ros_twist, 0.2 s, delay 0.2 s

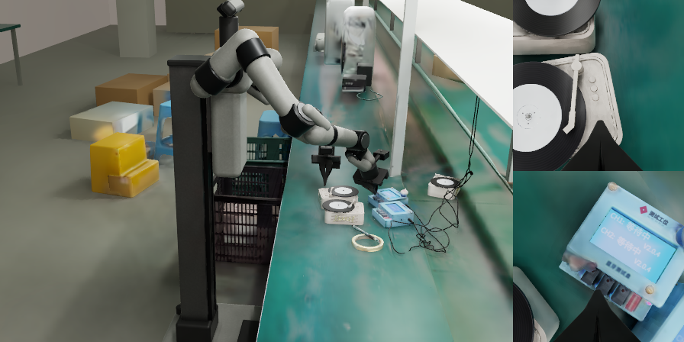R 515 54 67, 26 46 -85, 87 -50 0, 0. L 344 100 71, 0 -59 -81, -100 1 0, 0. Base. Camera 374 -1905 840, -13 93 -34, 99 13 0

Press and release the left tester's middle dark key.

right_twist: {linear: {x: 0.006, y: 0.000, z: -0.002}, angular: {x: 0.01, y: 0.01, z: 0.01}}
right_gripper: {position: 0.000}
left_twist: {linear: {x: -0.004, y: 0.002, z: -0.002}, angular: {x: 0.00, y: 0.00, z: 0.00}}
left_gripper: {position: 0.000}
cmd_vel: {linear: {x: 0.000, y: 0.000}, angular: {z: 0.00}}
